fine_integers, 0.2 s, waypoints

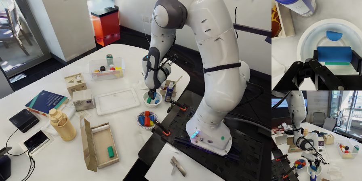R 374 -156 97, -14 -15 -98, -30 95 -10, 60. Camera 34 516 904, 42 -55 -72, -80 -61 0
37358,-15607,9710,4337,-29444,1892,6032

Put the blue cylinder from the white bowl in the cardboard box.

37300,-15532,9938,4348,-29446,1887,2048
